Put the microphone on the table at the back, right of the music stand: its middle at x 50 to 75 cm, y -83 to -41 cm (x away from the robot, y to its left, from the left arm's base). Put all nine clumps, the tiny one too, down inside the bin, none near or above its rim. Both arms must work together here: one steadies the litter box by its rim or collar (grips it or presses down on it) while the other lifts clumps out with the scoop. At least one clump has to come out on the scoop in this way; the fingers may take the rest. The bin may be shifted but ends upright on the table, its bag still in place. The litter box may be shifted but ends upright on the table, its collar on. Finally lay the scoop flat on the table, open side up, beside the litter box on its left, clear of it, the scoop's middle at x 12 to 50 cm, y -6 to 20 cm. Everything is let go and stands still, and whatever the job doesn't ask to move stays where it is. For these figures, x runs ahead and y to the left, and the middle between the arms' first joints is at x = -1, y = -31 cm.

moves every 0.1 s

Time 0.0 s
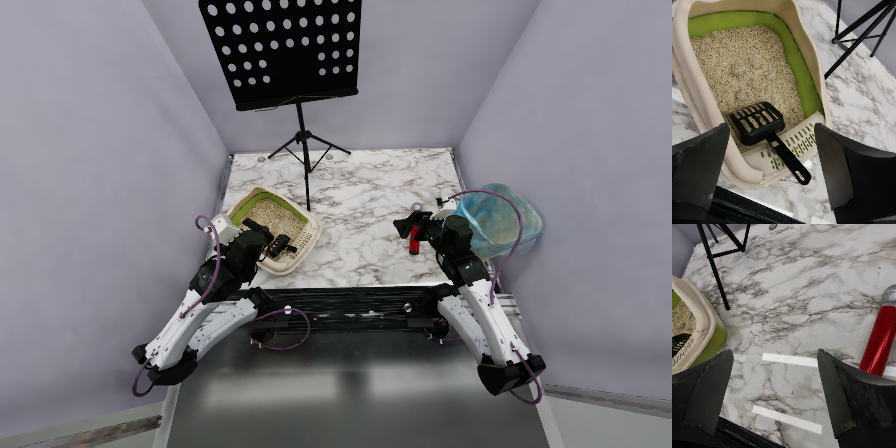C562 R555682349465533588589540521084 L432677337476543587578456544084

R503506501498502498491
R507511503495503496491
R516526506489507491494
R525540509483511486500
R533551512479515481500
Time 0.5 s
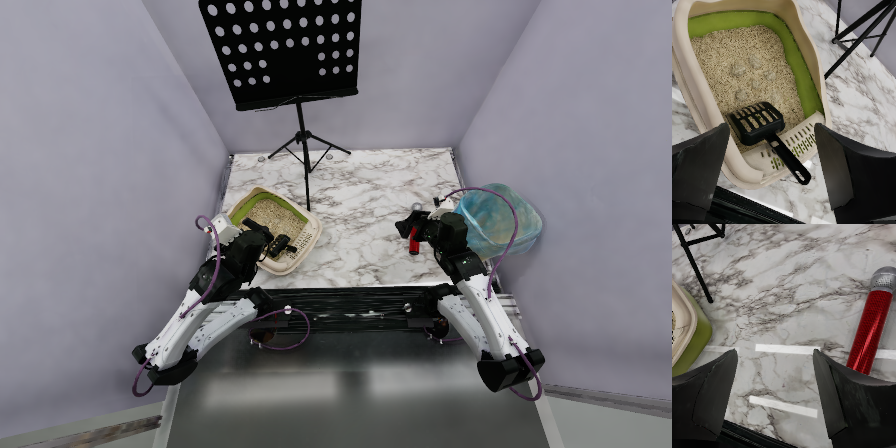C562 R557688350470542586591538514075 L432677337476543587578456544084

R538554512477516478500
R539551512478517477500
R540547512479516476500
R536536512483514479500
R533527512487513481500
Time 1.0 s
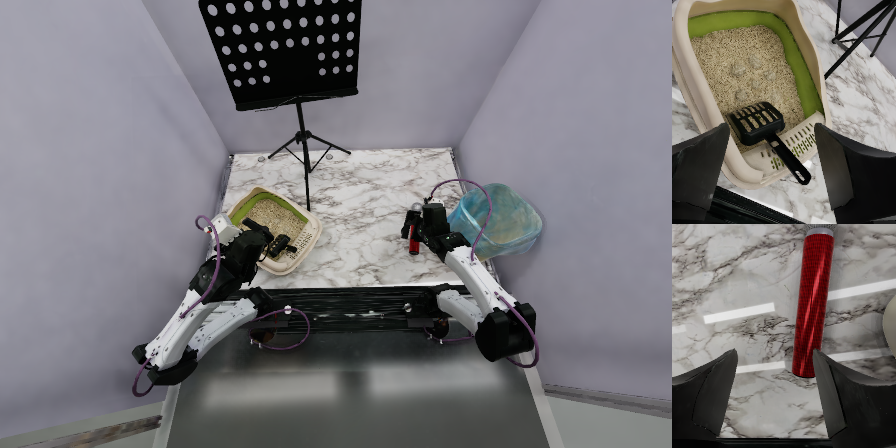C562 R569713354501575566598511486075 L432677337476543587578456544084

R526514509493510486500
R520504508497507489500
R513496508501504493500
R509493508502503495500
R506492507502502496500
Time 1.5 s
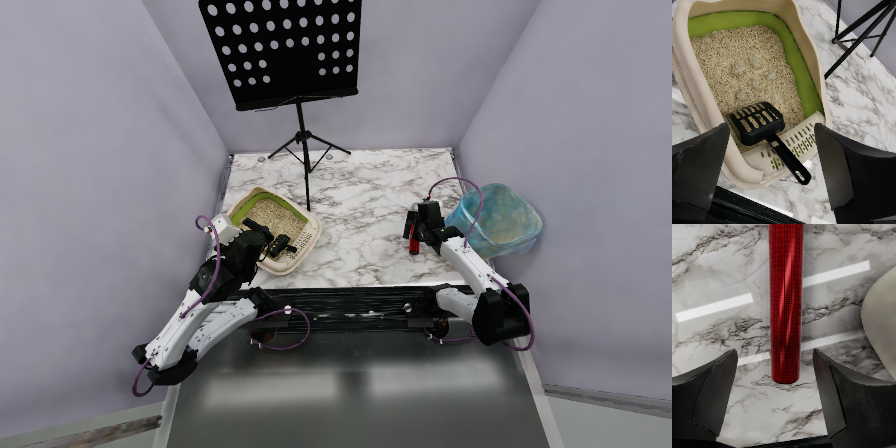C562 R574718355512579560598501479075 L432677337476543587578456544084

R505492507502501497500
R505492506502501497500
R504493505502501498500
R504494504502501498500
R503496503
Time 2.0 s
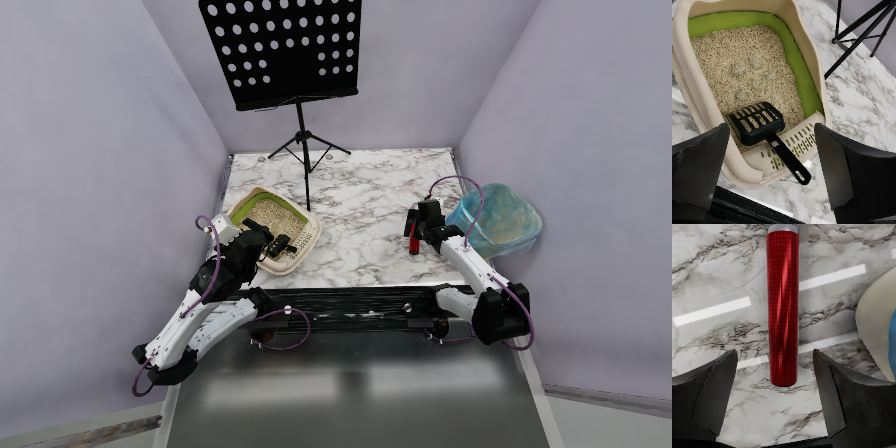C562 R575717356514578561598500479075 L432677337476543587578456544084

R502498501
hold
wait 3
R500505502
R500510504
R501523509
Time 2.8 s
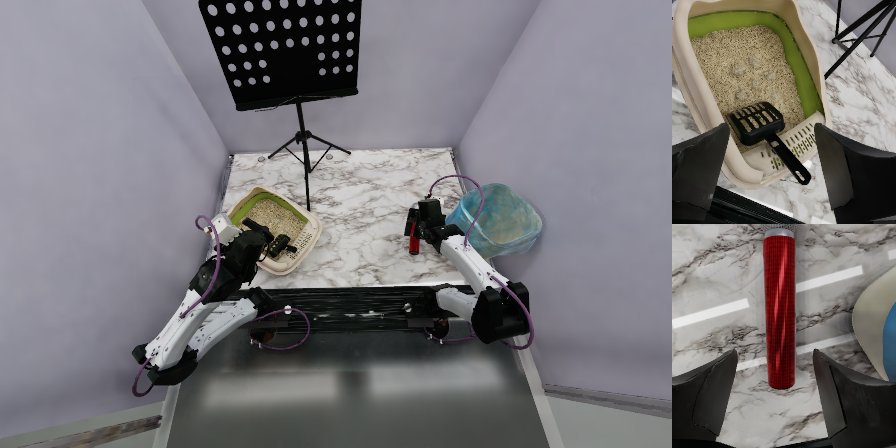C562 R576717357515577561597499478075 L432677337476543587578456544084

R502536513
R503547515500500500500
R502551517
R500539520503500502500
R498527522505499503500
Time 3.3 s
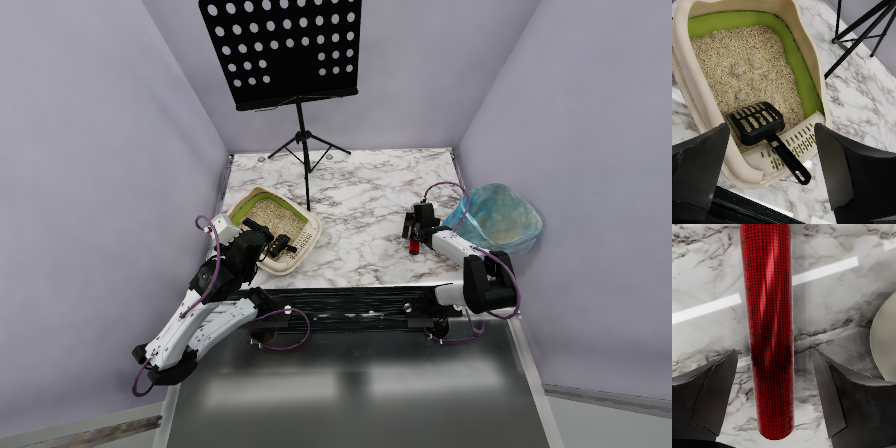C562 R579733362519580557597495475075 L432677337476543587578456544084

R497515519506499503500
R496510514505498503500
R495507507503498503500
R495506501502498503500
R495505498501498502500
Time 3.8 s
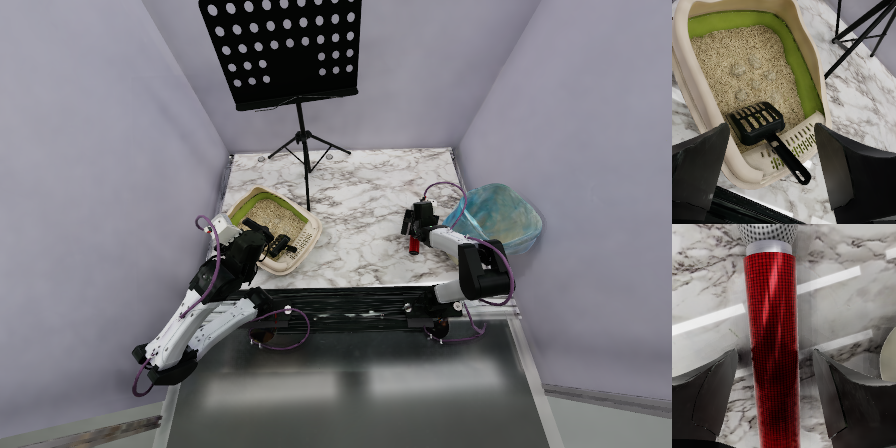C562 R579735367518577561597497475075 L432677337476543587578456544084

R495506496500498502500
R496507495499498502500
R496507494499498502500
R496507494498498502500
R497505496
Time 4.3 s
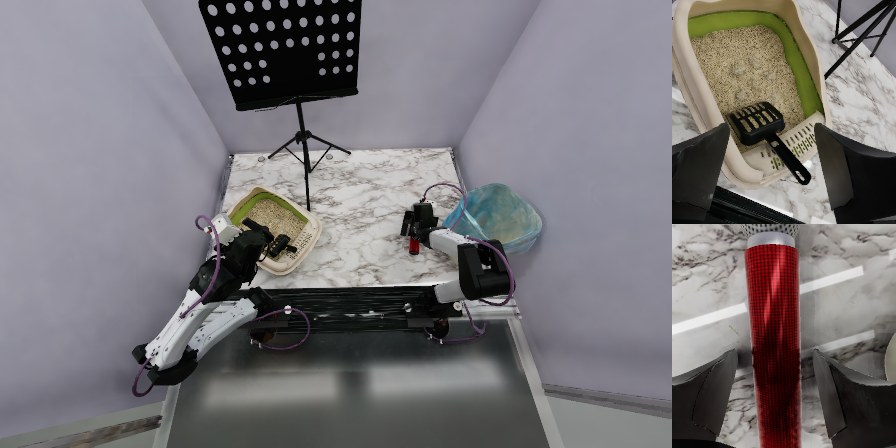C562 R578737366517577561597498476075 L432677337476543587578456544084

R498502499
hold
hold
hold
R501501500500500500460
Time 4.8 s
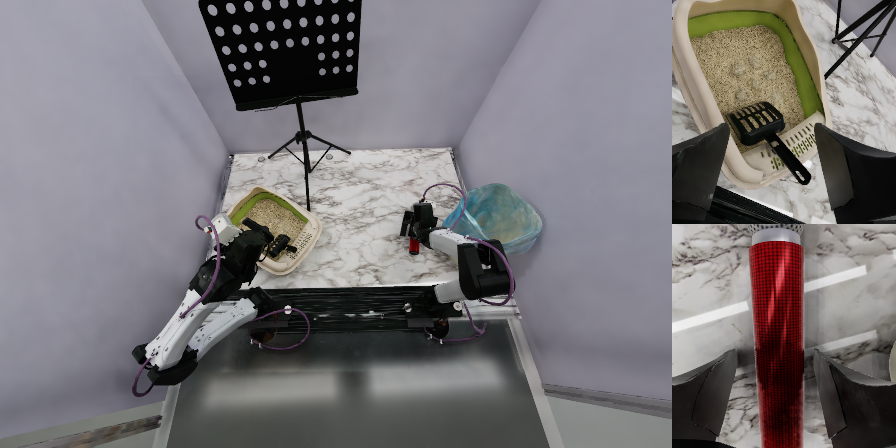C562 R578737366515578561597499477075 L432677337476543587578456544084

R501500500500500500460
R501500500500500500460
R500500500500500500461
R500500500500500500461
R500500500500500500461
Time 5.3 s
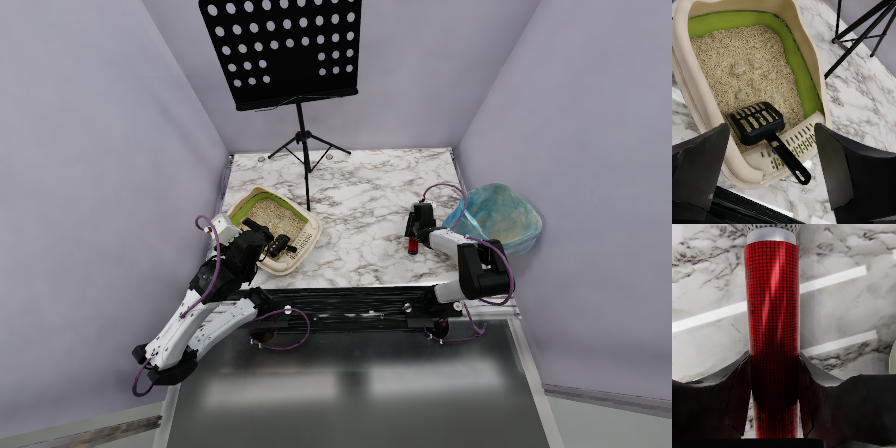C562 R578737366515578561597499477040 L432677337476543587578456544084

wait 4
R500494500
R500488500
R500471501
R499455501
R492449518501497500490
R485448537504495500490
R474461558505491500490
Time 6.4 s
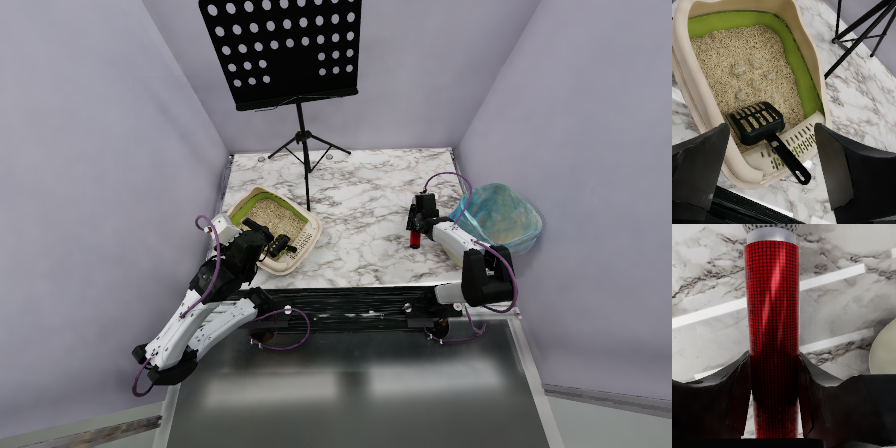C562 R577726370514579560598499479040 L432677337476543587578456544084

R467477568503489500490
R460487573502486500490
R458486576503485501490
R458480579505485501490
R457476582507485501490
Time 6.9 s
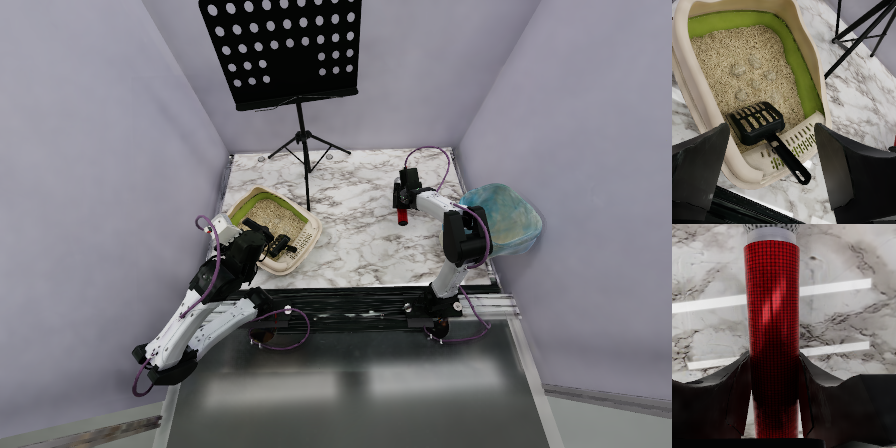C562 R565727394506581558600498493040 L432677337476543587578456544084

R457476581506484501490
R456478578505484501490
R457480574504484501490
R457481571503484501490
R463490556503486501490
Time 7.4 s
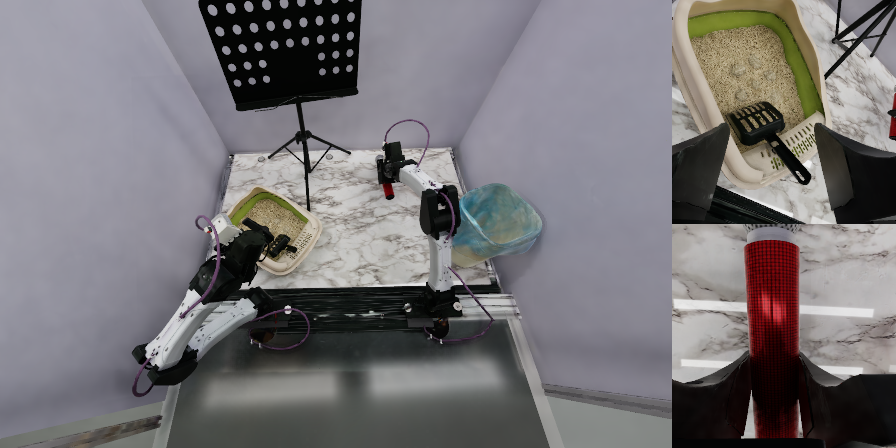C562 R552726426495579561600499510040 L432677337476543587578456544084

R470499542502489501490
R480513519501492501490
R486521509501495501490
R490516505503497501490
R490508508506498502490
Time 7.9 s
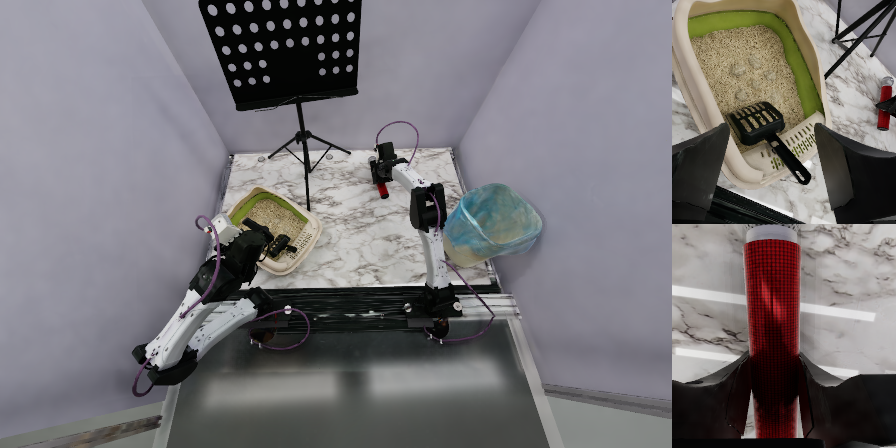C562 R547737434490581557598499518040 L432677337476543587578456544084

R490500510507498502490
R490500508505498502490
R491500505503498501490
R491500503502498501490
R491500503502498501490
R491500503502498501490
R491500503
R491500503502498501490
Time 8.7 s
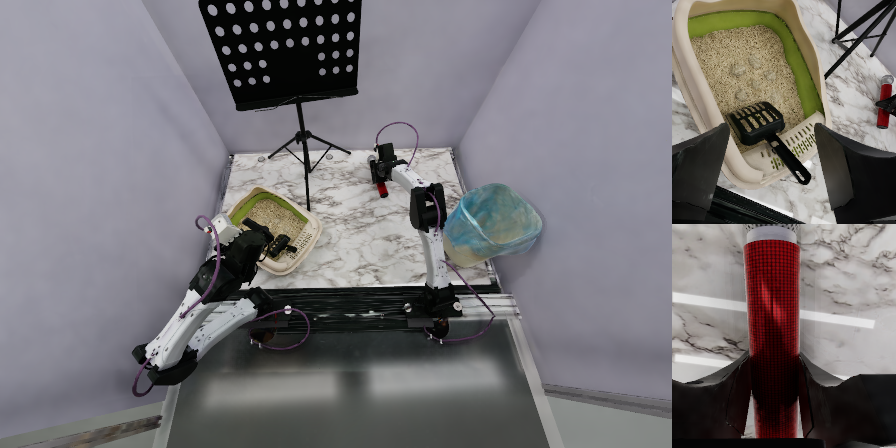C562 R546737436490579560598499518040 L432677337476543587578456544084

R492500502
R493500502
R495500501
R496500499
R498500499
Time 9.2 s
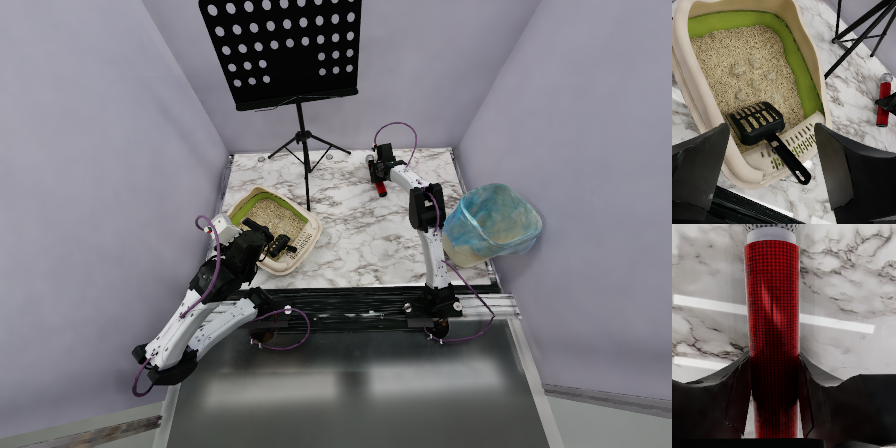C562 R545737437488578562598499520040 L432677337476543587578456544084

hold
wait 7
R500500499500500500526
R500500499500500500526
R500501499500500500525
R502500499
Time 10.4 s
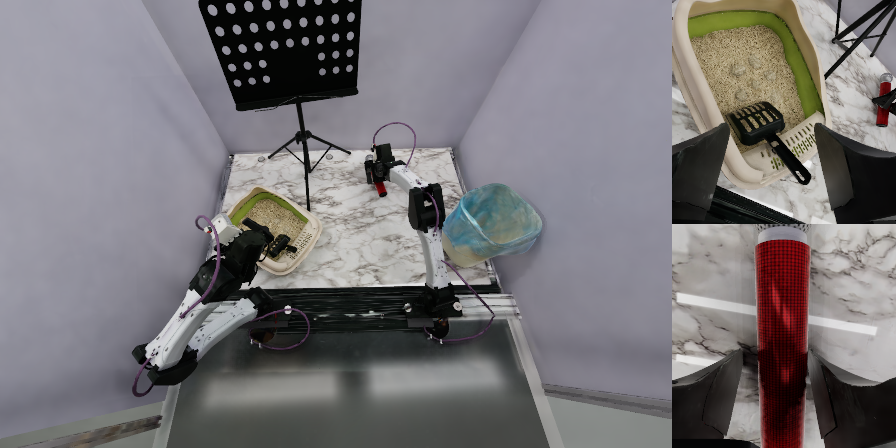C562 R543737436486578561598500522065 L432677337476543587578456544084

R505501500
R507501500
R506500500
R506500500
R506501499
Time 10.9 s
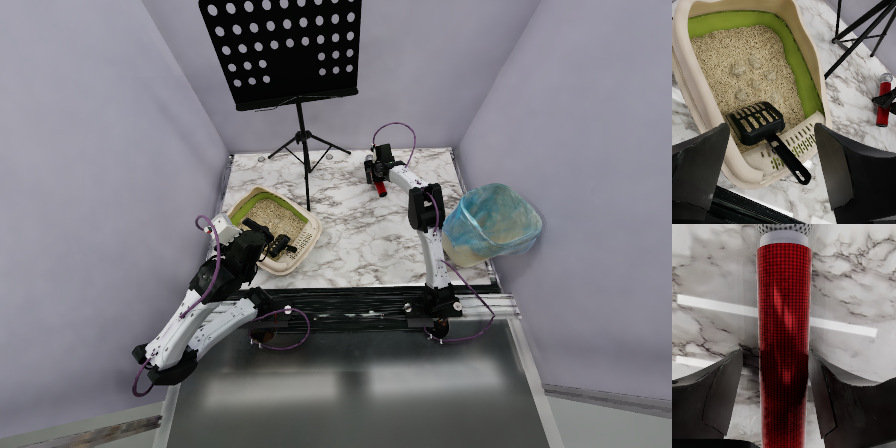C562 R543737437486577562598500522065 L432677337476543587578456544084

R506495496
R505489494
R505472487
R507456481
R511440472
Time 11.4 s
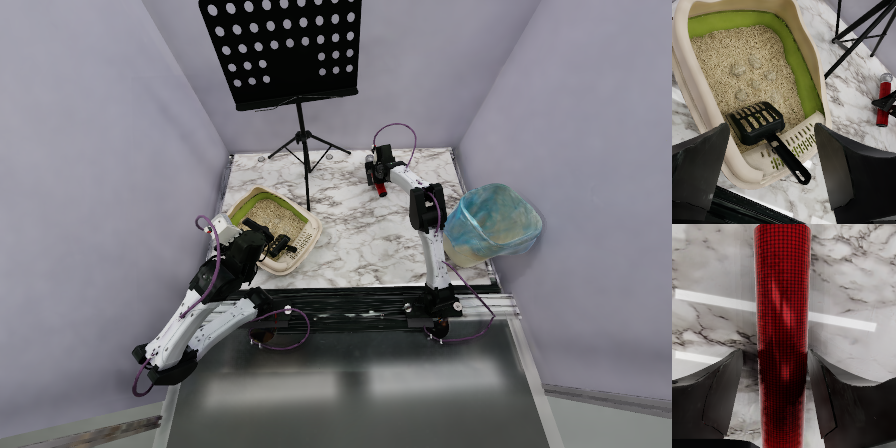C562 R544737434487579560598500521065 L432677337476543587578456544084

R513423469
R521414458504500501500
R528414448504500501500
R535421438503499501500
R538427435503498500500
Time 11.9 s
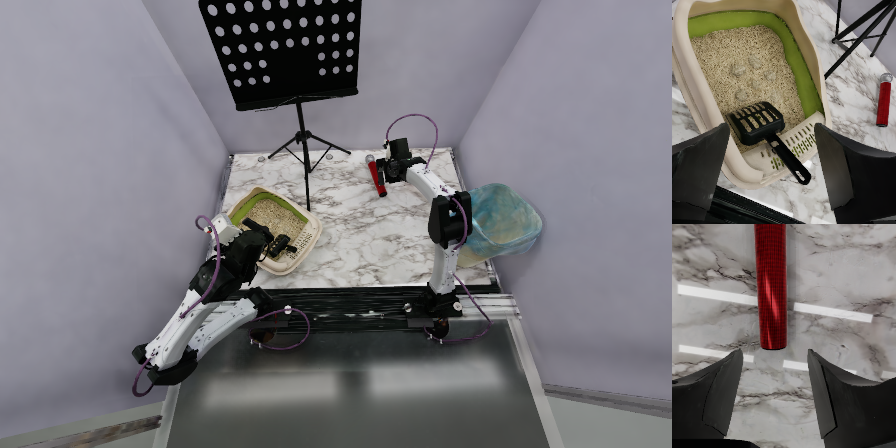C562 R553711414489579560598500519065 L432677337476543587578456544084

R536432434502496500500
R533436432501495500500
R531438431501494500500
R532441428499494500500
R532444425498494500500
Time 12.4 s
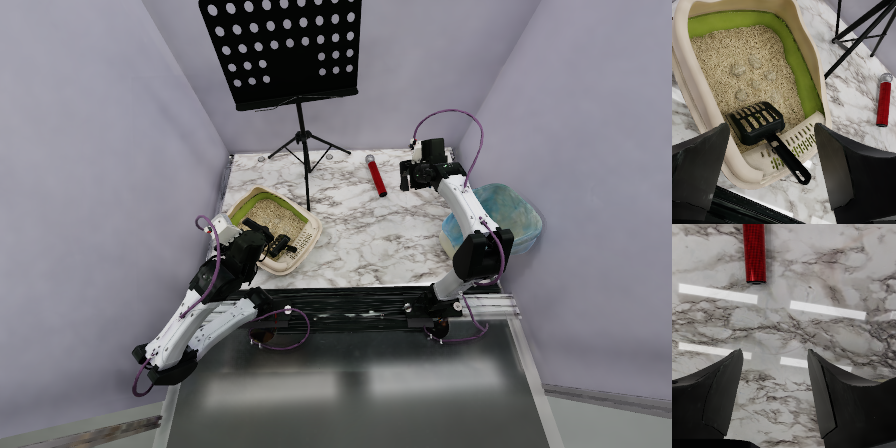C562 R567687389488577563598499520065 L432677337476543587578456544084

R532446424497494500500
R534453423496492500500
R535456425495491500500
R541463429495488499500
R543469432495484499500
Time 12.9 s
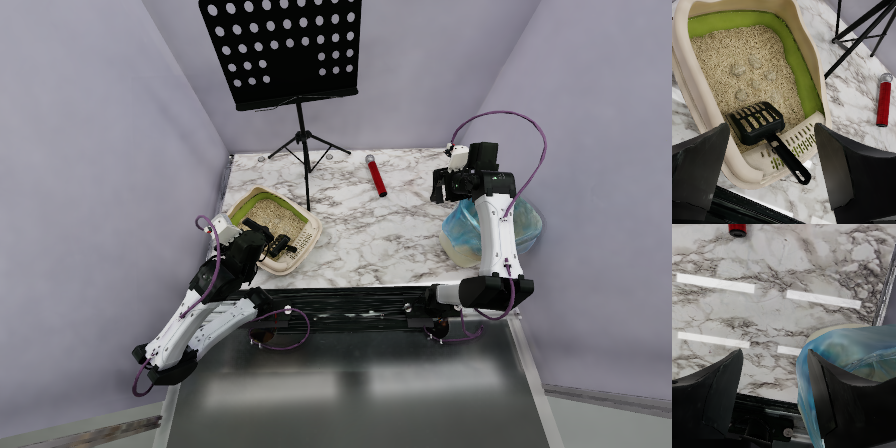C562 R586670364489579560598499519065 L432677337476543587578456544084

R540480438494482499500
R534485444494480500500
R517489459496480501500
R506492471498481502500
R493495485499483503500
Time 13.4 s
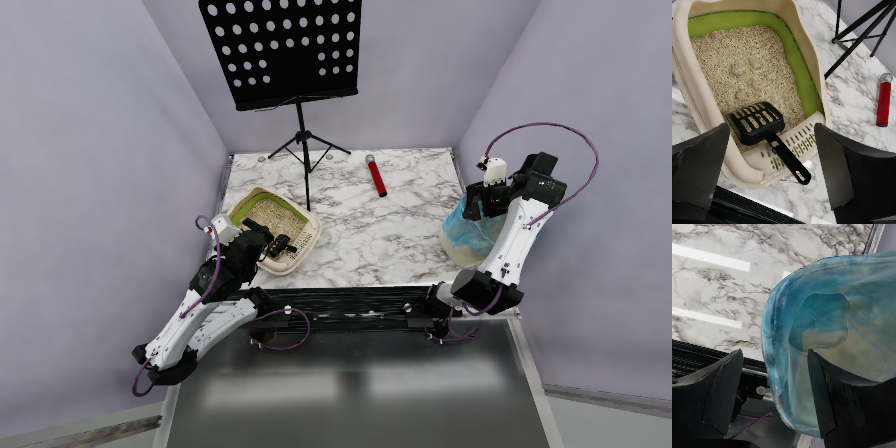C562 R602666348487583554596498527065 L432677337476543587578456544084

R489494492501487504500
R489492497502491503500
R491492499503494503500
R492491500503495503500
R493491500503496503500
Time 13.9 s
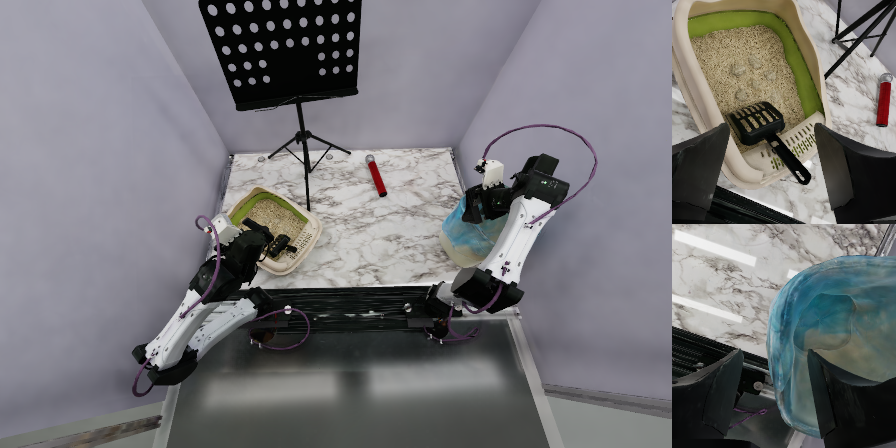C562 R601666346480583551593500536065 L432677337476543587578456544084

R494493500502497502500
R495496500
R497499500
hold
hold
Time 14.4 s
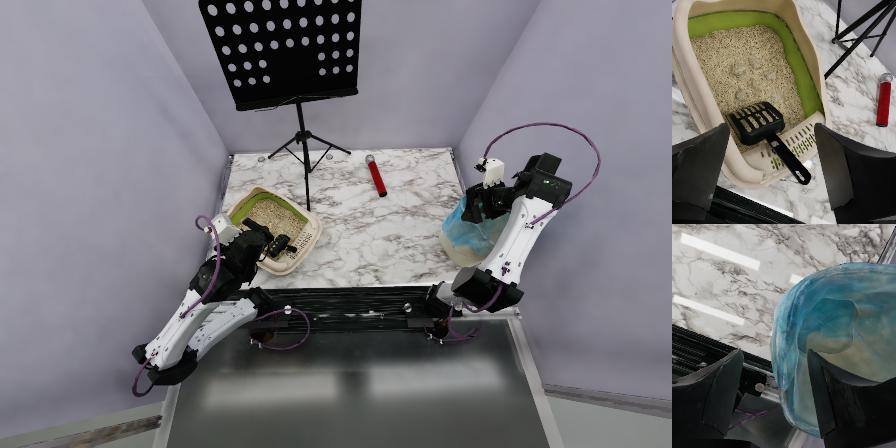C562 R599665346478582552593501538065 L432677337476543587578456544084

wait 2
R501504500
R501508499
R501519498498500499500
R501528497498499498500
R501533497498499497500
R503534497499499495500
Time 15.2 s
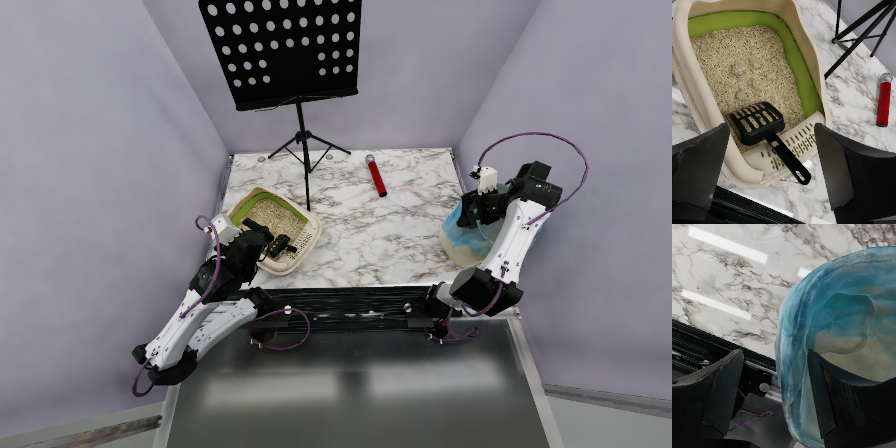C562 R598672344475584548592506538065 L432677337476543587578456544084

R504530499500499494500
R506526500500499493500
R507518502501499493500
R507513502501499493500
R506508501501500494500
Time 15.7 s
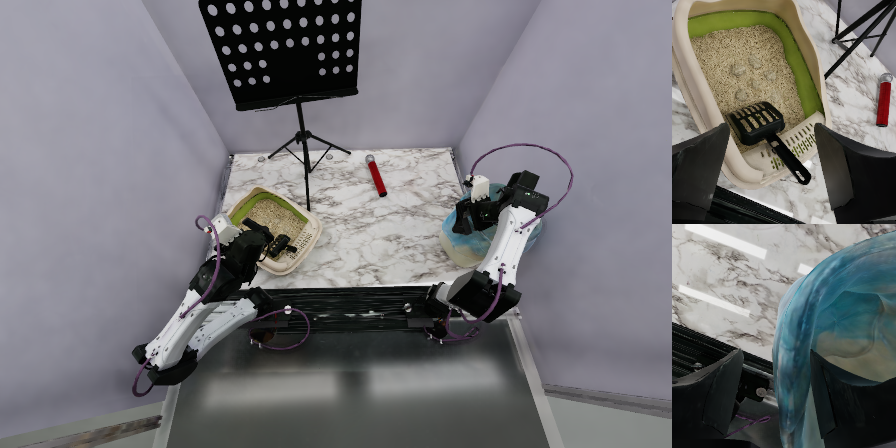C562 R598681344475585546592506539065 L432677337476543587578456544084

R505505500501500495500
R504504499500500495500
R504504499500500495500
R503504498500500496500
R503504498500500496500
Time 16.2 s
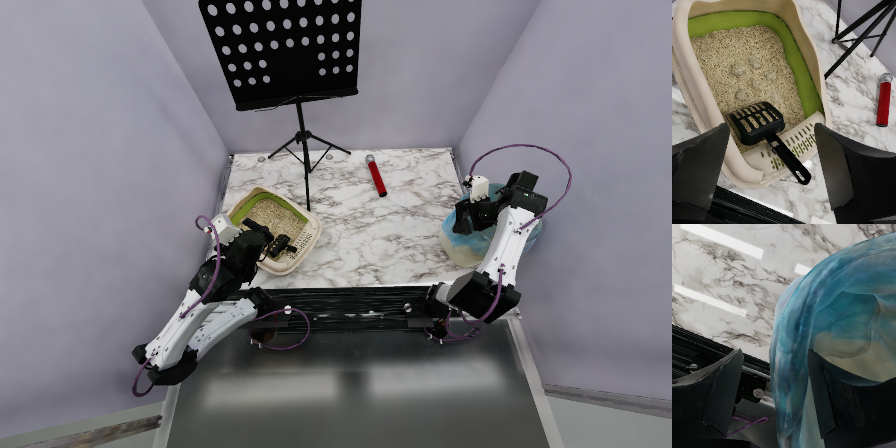C562 R599682344477585547592504539065 L432677337476543587578456544084

R503503498500500497500
R502502500
R502501500
hold
hold
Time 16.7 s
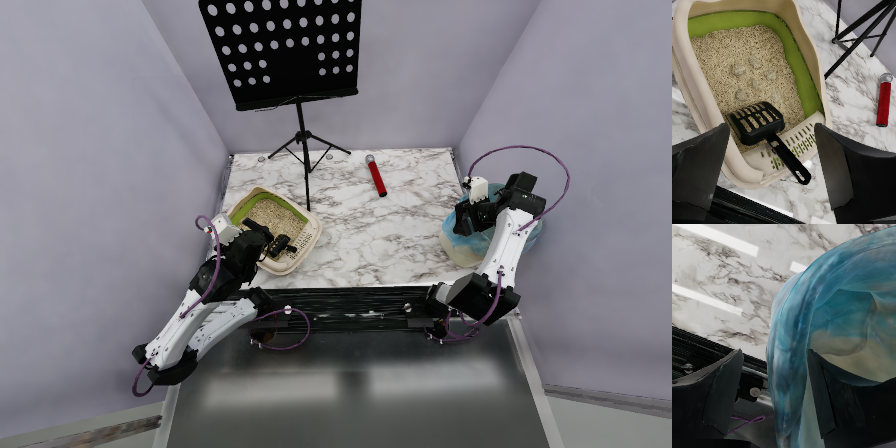C562 R599682344479586547592501539065 L432677337476544587578456544084

hold
hold
R500500500500500500460
R500500500500500500460
R499500500500500500460
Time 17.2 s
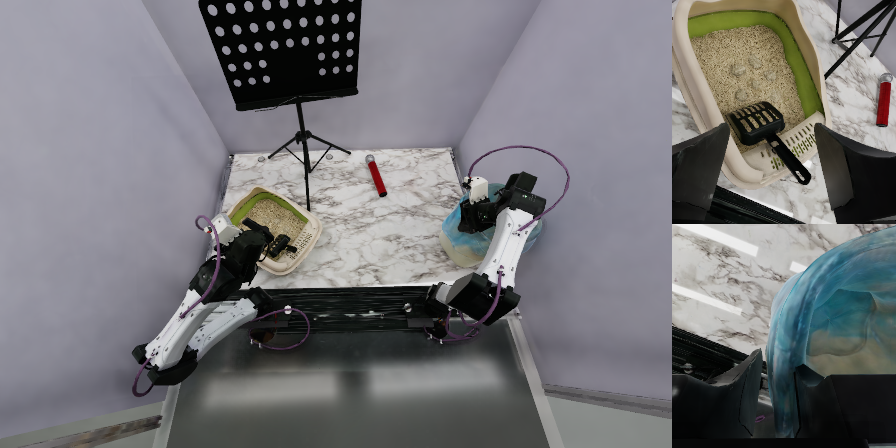C562 R599682344479586547592501539024 L432677337476544587578456544084

R500500500500500500474
R499500500500500500478
R497501498499500502489
R495502498498500503490
R495503498498500503490
R496503498498500503490
R496503498498500503490
R496502498498500503490
R496502498498500503490
R496502498498500503490
R496502499498500503490
R497502499
R495501501
R494500503
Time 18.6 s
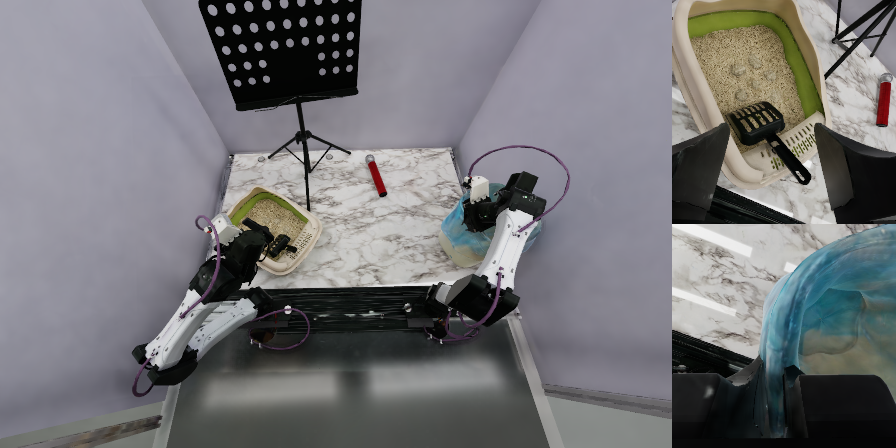C562 R600682344482586548592497539011 L432677337476544587578456544084

R489500508500502502490
R486500512500504502490
R481499519500506502490
R479500524499508502490
R474501530499511502490
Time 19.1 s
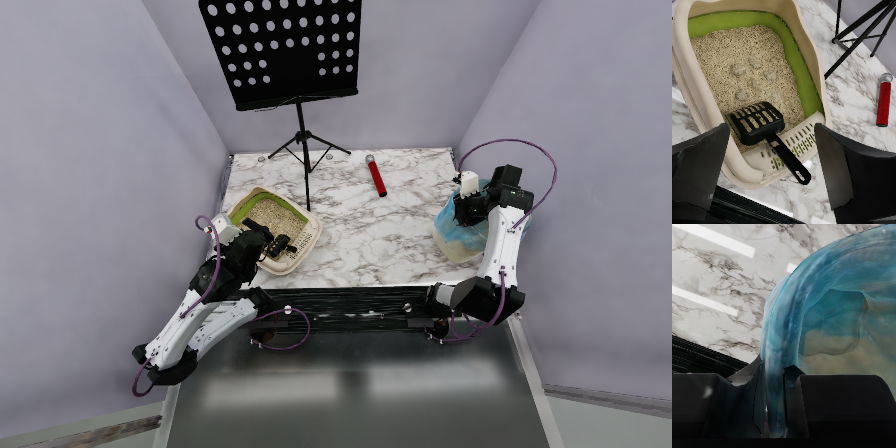C562 R594682350481586547592498540012 L432677337476544587578456544084

R471500535500513502490
R470498539501515501490
R470497542501516501490
R470497545502517501490
R470497547503517502490
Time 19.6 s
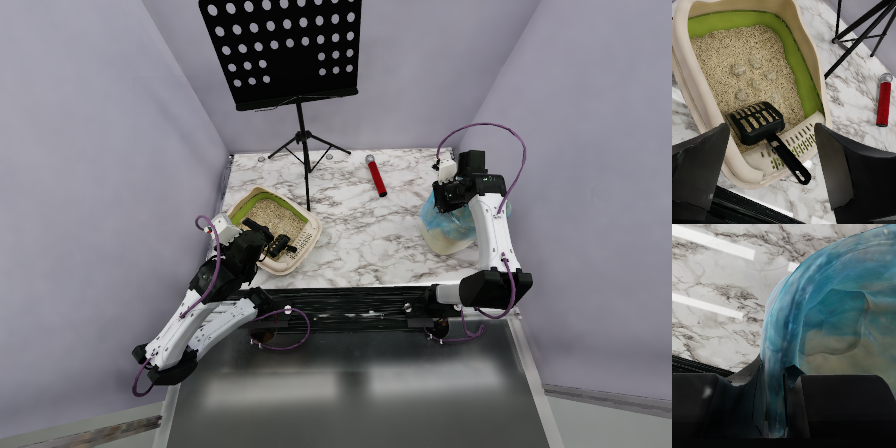C562 R580682362486588546595498531012 L432677337476544587578456544084

R469498548503517502490
R468500549503517502490
R466500551504516502490
R465500552505515502490
R466500552505514503490
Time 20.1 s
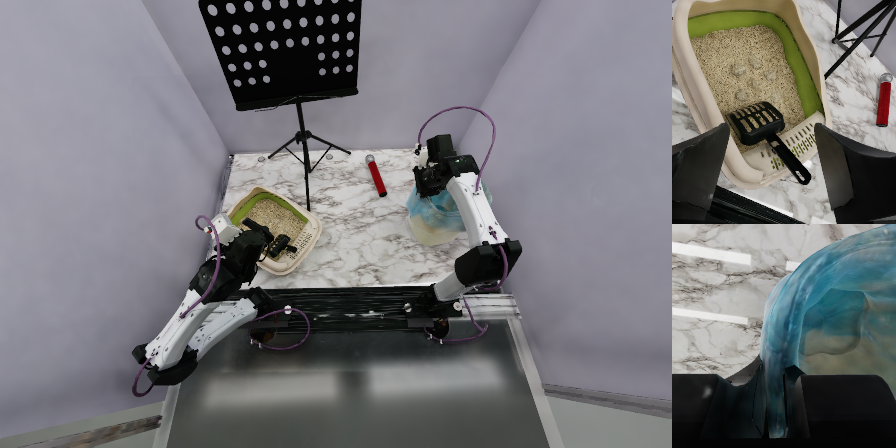C562 R568682376495589546598497518012 L432677337476544587578456544084

R467500551506514503490
R470500546506513503490
R473500542505512503490
R500500500500500500490
R500500500
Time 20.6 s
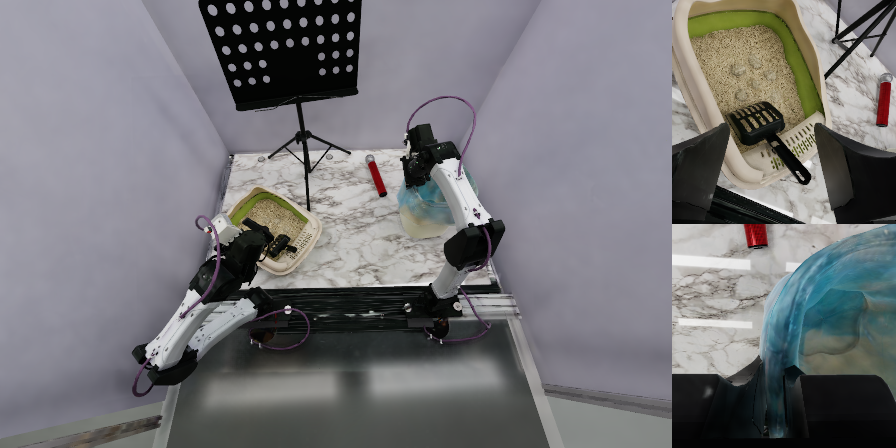C562 R562683384499589545599496512012 L432677337476544587578456544084

R504500492501497500490
R501499497
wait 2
R500498501502500502490
R499497502503501502490
R498494504505503504490
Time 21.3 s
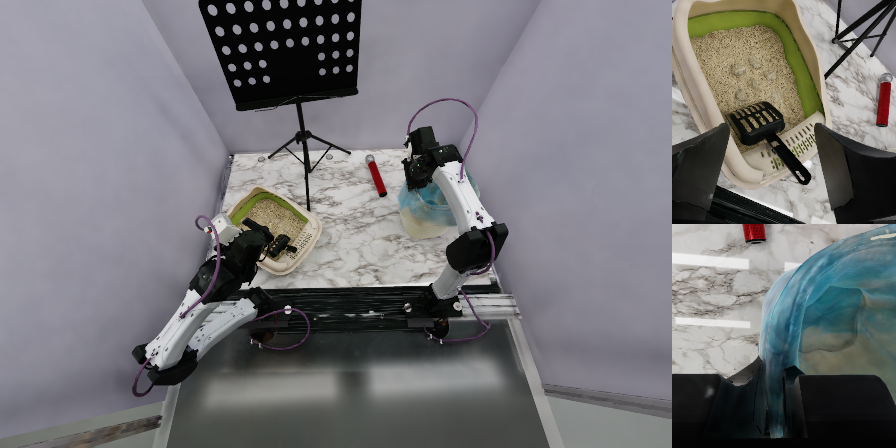C562 R562683383499589546599495512011 L432677337476544587578456544084

R496491506506506505490
R491491513506507505490
R486490521506507505490
R481490528506507505490
R478491534506506504490
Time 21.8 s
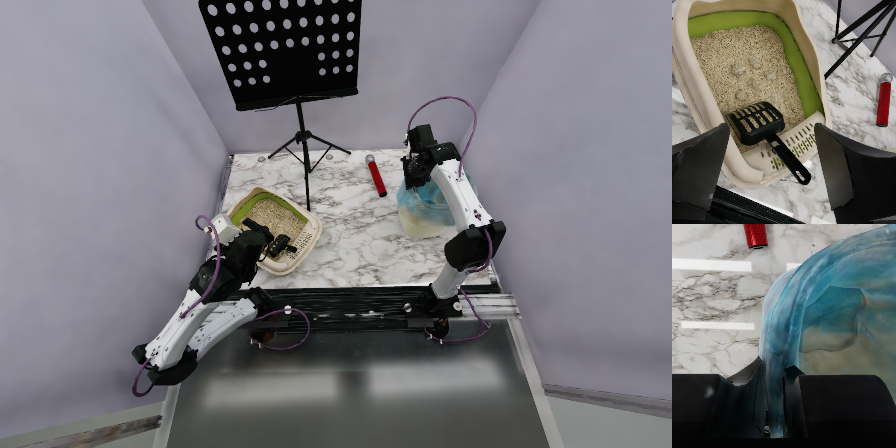C562 R560682385499589546600496508011 L432677337476544587578456544084

R480495532506505504490
R483498528507505504490
R487498522507504504490
R488499520507503504490
R489499520507503504490
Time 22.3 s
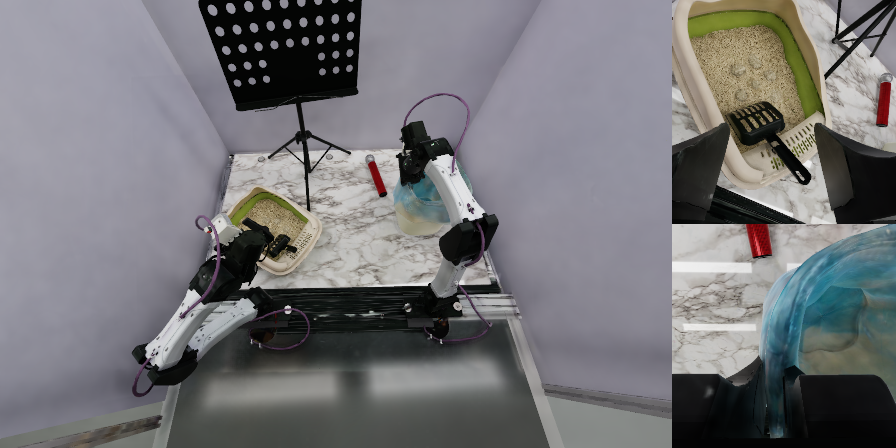C562 R558683388501589545600496506011 L432677337476544587578456544084

R489499520507503504490
R489499520507502504490
R489499520507502504490
R489499520507502504490
R489499520507502504490
R489499520507502504490
R489499520507502504490
R489499520507502504540
R489499520507502504540
R491498520507502503539
R499491518509503500507
R506484515510504498500
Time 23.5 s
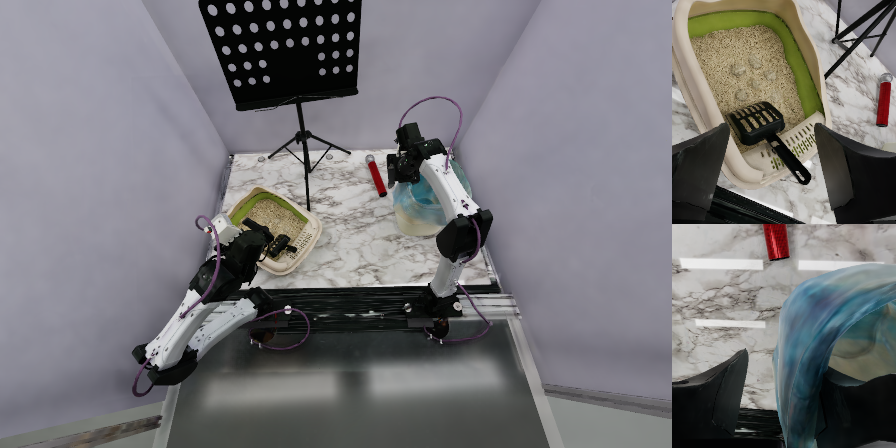C562 R553687391495590544600503507054 L432677337476544587578456544084

R507484511509503497500
R507485508508503497500
R507487505506502498500
R505489501504501498500
R504490498
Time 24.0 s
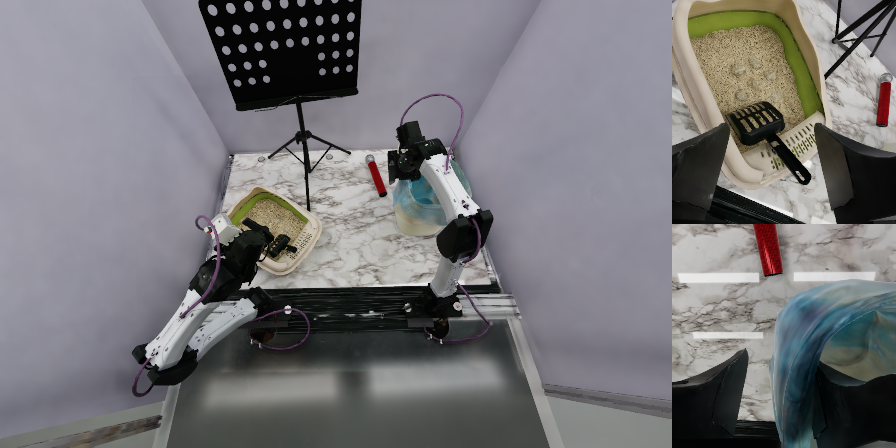C562 R555685394498587549600500504054 L432677337476544587578456544084

R503486497502500500500
R501483496502500500500
R501471494504499500500
R502463489504499500500
R502459486504499500500
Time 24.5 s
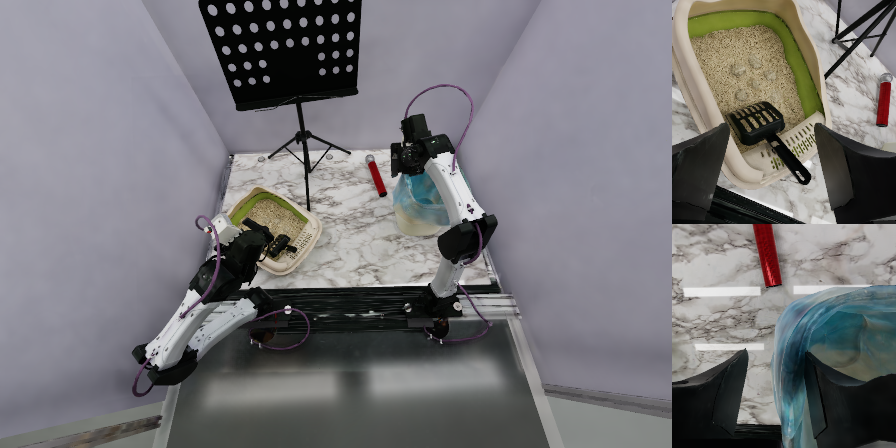C562 R555674395498582557600500503054 L432677337476544587578456544084

R501459484503499500500
R501472484
R500487486497499498500
R500503489494499498500
R500514492492499497500
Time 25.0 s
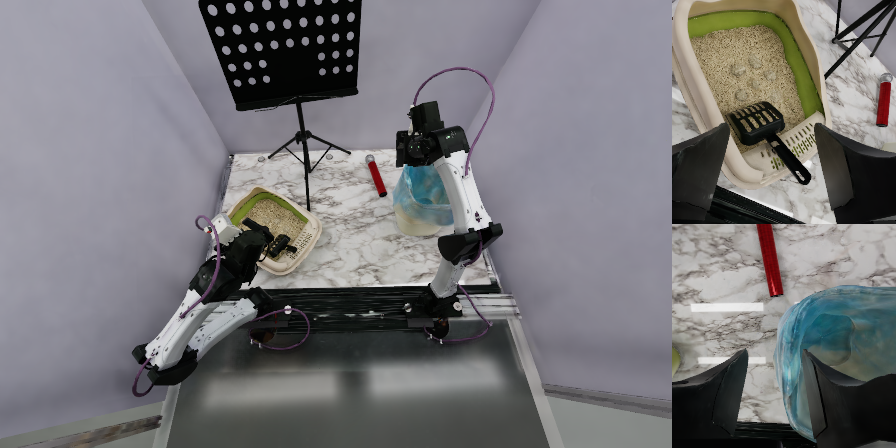C562 R555660392497577564600501503054 L432677337476544587578456544084

R499515494493499498500
R499514496494499498500
R498513497494499499500
R498513497494499499500
R498512498495499499500
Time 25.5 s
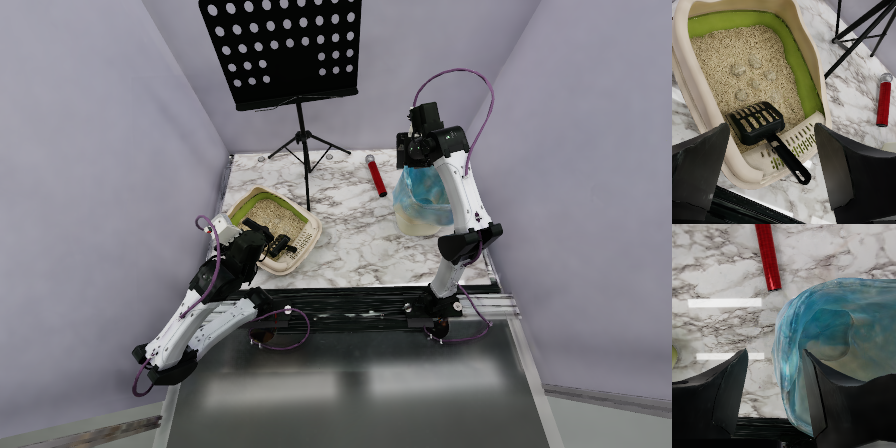C562 R556661391498578562600500503054 L432677337476544587578456544084

R497511500496499499500
R497509501497499500500
R498508502
R499506501
R499503500
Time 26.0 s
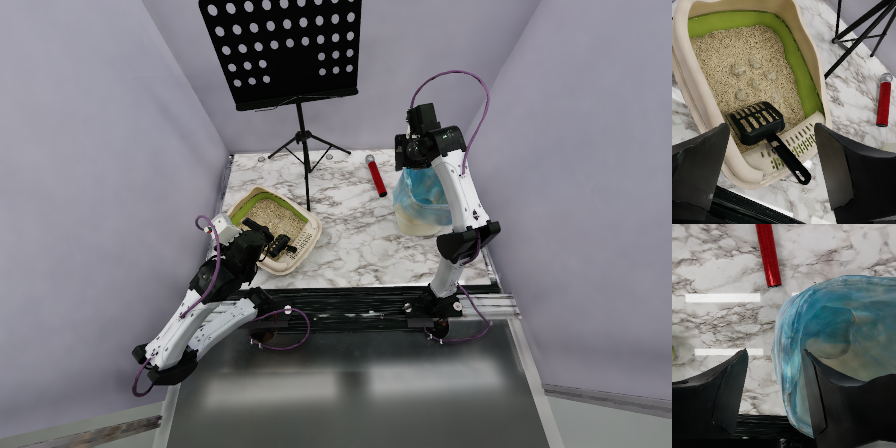C562 R555663391498580560600499504054 L432677337476544587578456544084

hold
hold
hold
hold
hold
